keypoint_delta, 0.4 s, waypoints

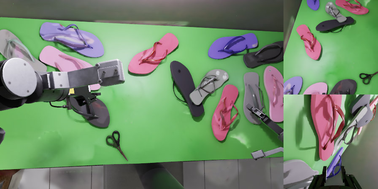R 563 770 4, -52 51 68, -58 -80 16, 29. L -41 577 57, 45 89 8, 18 0 -98, 29. Camera 848, 15 99 7, 99 -15 0

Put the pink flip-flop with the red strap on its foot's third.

R504467499504503502499496503 L500500500501500495499500504
